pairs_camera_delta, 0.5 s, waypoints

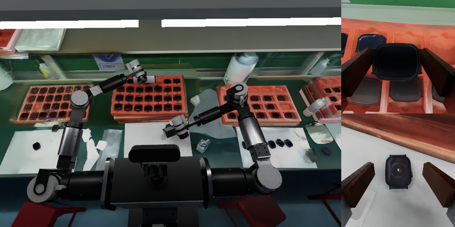R -1 87 1345, -25 -11 96, 92 -34 20, 56. L -172 -232 1379, -5 -14 99, 100 -6 4, 52. Camera 1271, 1 -49 -87

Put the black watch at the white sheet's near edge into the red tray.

R: rotation rx=+0.0 ry=+0.0 rz=+0.1 grip=-2 | L: position x=+17 y=-18 z=+31 rotation rx=-0.2 ry=+1.1 rz=+3.2 grip=-11
